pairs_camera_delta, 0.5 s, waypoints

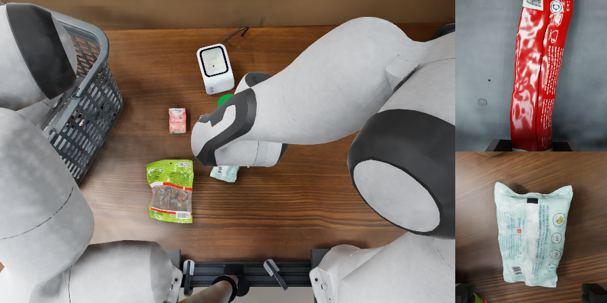R 9 13 857, -20 52 83, 94 35 1, 78. L -430 -86 932, 26 42 87, 49 -83 25, 27. Camera 902, -2 -32 -95

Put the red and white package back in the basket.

R: position x=+0 y=+0 z=+0 rotation rx=-0.1 ry=+0.1 rz=+0.0 | L: position x=-6 y=-4 z=+6 rotation rx=+0.0 ry=-1.1 rz=-0.6 grip=-4
